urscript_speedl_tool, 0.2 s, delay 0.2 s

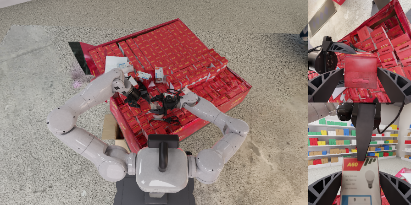R -8 984 541, -99 -1 -14, -14 0 99, 58. L -42 956 538, 51 86 -6, -86 50 -12, 72. Camera 1169, 2 87 50, 100 -2 0

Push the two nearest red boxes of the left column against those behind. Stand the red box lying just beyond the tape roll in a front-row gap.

speedl(in_tool([0.002, -0.004, 0.000, 0.00, 0.00, 0.00]), a=5) # right
rq_move(98) # right
speedl(in_tool([0.002, 0.003, 0.002, 0.00, 0.00, 0.00]), a=5) # left
rq_move(47) # left
